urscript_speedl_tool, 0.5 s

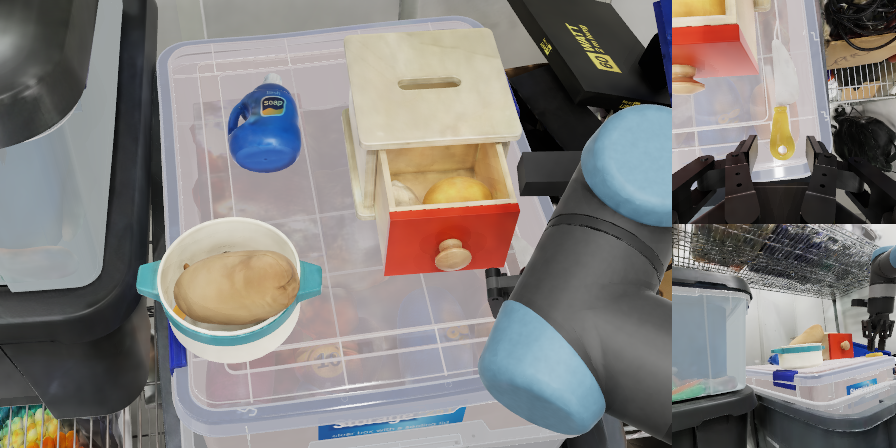R 187 704 455, 0 97 25, 100 0 2, 44. Camera 999, 0 79 62, 100 0 0

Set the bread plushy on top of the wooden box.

speedl(in_tool([0.053, -0.158, -0.141, 0.13, -0.31, -1.07]), a=5)
rq_move(0)
